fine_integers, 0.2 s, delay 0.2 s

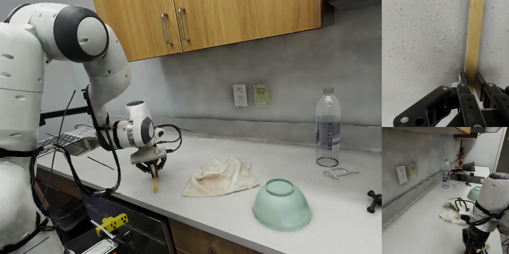R 424 310 17, 7 17 -98, -89 46 1, 15. Camera 112 -544 506, 51 80 -32, 80 -57 -17
42366,31038,1686,-15568,25498,1562,1501

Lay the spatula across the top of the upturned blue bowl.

42800,29189,9046,-15565,25478,1419,44
